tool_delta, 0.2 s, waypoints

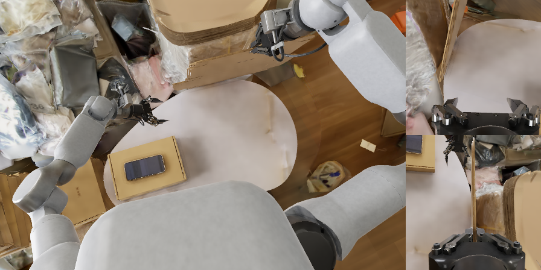R 141 690 441, -31 92 23, -25 -31 92, 6. L -165 1100 404, 70 67 22, 31 -2 -95, 88. Camera 1196, 0 97 26, 100 0 0

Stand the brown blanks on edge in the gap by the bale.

R498541497505499503494 L500500500
